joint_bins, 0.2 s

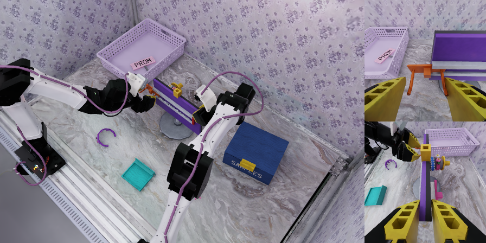R joints 11 129 122 -71 -51 -74, 443 -90 177, -1 78 -62, 100 0 -1, 18. L joints -34 92 45 16 -27 -17, 404 139 127, 89 -2 -46, -1 -100 1, 67. Camera -68 -481 1057, 42 38 -82, 67 -74 -1

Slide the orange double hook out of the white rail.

128 128 128 128 128 128 49 128 128 128 128 128 129 169
